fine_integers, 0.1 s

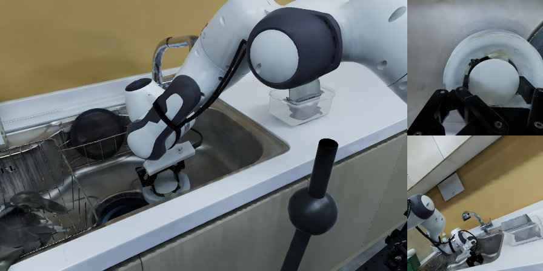R 677 162 120, -1 -15 -99, 6 99 -15, 73. Camera -5 475 759, 71 -47 -53, -55 -83 0
67651,16201,11961,-1005,-31278,2289,7304

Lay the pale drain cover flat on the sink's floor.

66201,11603,12443,-453,-31344,1872,3327
